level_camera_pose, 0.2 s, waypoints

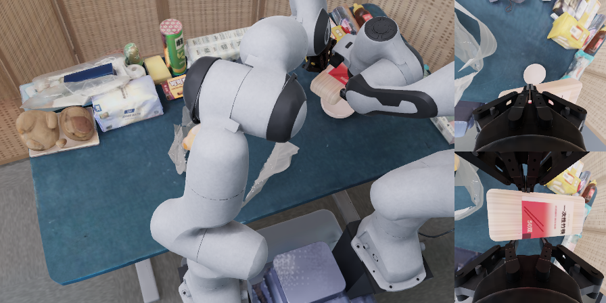R 366 1027 833, 9 96 27, 68 -25 69, 50. L 283 1025 907, 31 95 6, 68 -27 68, 1. Camera 1254, 0 86 52, 100 0 0
R591757458509596527568475569050 L571756477531595506568473568001

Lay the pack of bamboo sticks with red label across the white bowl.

R594766464508595529568474569050 L576767480532595505568474568000
